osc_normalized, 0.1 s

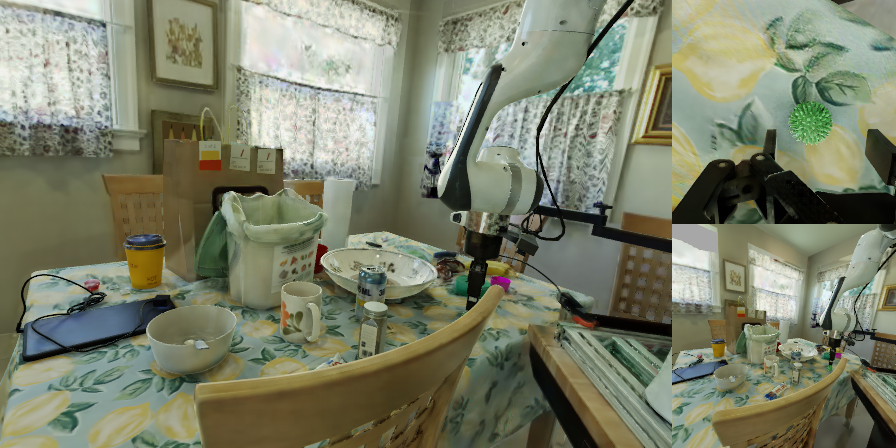R 220 -347 63, 1 0 -100, 26 96 1, 67. Camera 424 453 384, 15 -97 -21, -98 -17 7

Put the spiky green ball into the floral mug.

[-0.002, 0.000, -0.042, 0.000, 0.000, 0.000, -0.54]
